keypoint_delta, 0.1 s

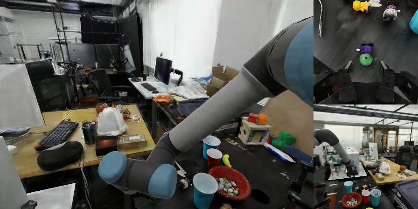R -24 544 422, 30 87 40, 81 -1 -59, 49. Camera 619, 1 37 93, 100 -2 0

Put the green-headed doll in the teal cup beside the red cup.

R506519508503500497496500503
